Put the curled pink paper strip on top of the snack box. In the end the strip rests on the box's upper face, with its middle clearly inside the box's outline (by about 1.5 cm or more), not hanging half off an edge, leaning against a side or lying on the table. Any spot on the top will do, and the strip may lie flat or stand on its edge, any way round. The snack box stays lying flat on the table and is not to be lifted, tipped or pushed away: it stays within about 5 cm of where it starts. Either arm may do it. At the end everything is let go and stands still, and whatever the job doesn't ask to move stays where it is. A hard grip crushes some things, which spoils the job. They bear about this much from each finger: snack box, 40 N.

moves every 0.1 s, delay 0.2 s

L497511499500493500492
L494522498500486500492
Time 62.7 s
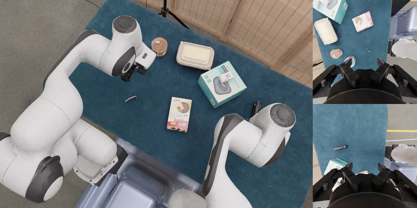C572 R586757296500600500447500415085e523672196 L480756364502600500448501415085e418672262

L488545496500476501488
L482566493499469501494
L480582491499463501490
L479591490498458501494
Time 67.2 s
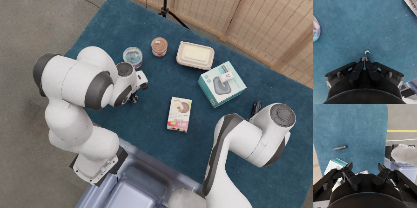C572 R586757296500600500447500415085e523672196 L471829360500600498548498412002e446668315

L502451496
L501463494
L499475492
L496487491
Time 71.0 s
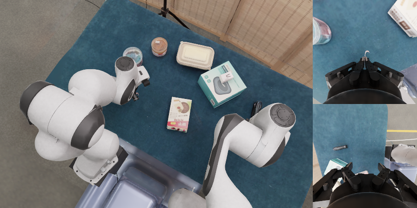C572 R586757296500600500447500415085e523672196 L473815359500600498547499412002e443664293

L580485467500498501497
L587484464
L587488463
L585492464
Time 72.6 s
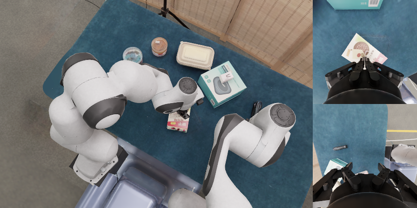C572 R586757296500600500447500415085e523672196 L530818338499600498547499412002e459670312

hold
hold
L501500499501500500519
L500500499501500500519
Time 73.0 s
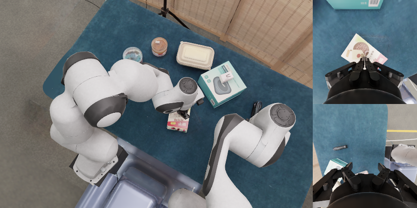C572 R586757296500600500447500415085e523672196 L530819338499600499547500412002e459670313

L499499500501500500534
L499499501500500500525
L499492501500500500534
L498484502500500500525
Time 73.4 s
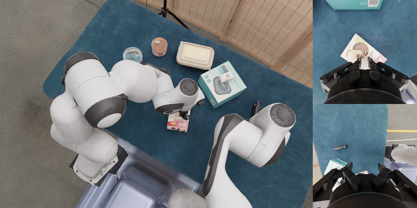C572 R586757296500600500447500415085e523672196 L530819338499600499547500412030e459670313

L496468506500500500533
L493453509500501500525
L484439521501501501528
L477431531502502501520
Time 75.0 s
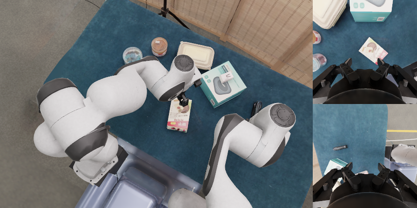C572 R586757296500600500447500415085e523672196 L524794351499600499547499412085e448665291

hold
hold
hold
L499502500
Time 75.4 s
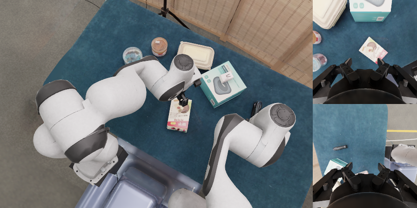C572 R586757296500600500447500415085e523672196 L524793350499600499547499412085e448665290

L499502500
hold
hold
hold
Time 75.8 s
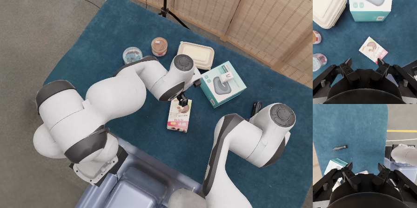C572 R586757296500600500447500415085e523672196 L524794350499600499547499412085e448665290

hold
hold
hold
hold
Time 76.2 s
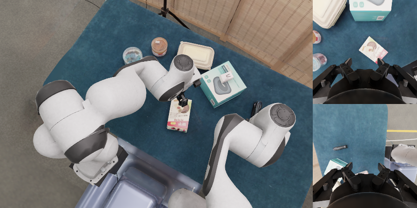C572 R586757296500600500447500415085e523672196 L524794350499600499547499412085e448665290

hold
hold
hold
hold
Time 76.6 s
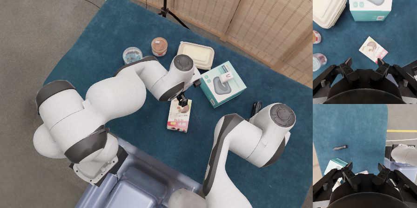C572 R586757296500600500447500415085e523672196 L524794350499600499547499412085e448665290

hold
hold
hold
hold
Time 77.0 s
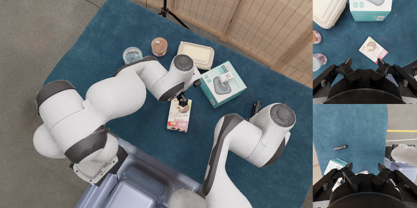C572 R586757296500600500447500415085e523672196 L524794350499600499547500412085e448665290

done
